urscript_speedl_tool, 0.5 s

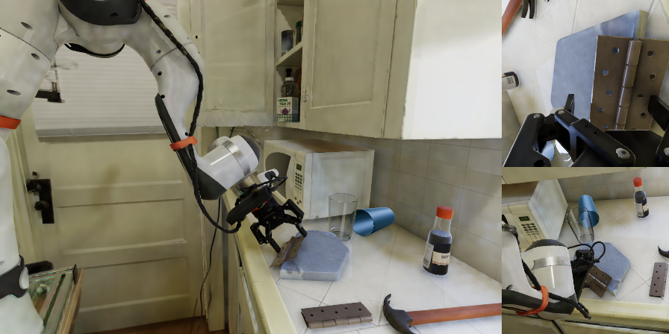R 112 333 614, 61 77 -21, -72 64 26, 88. Camera 366, 0 19 98, 100 0 0

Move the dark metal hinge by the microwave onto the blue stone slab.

speedl(in_tool([0.000, 0.002, -0.021, 0.12, -0.01, 0.00]), a=5)
rq_move(108)
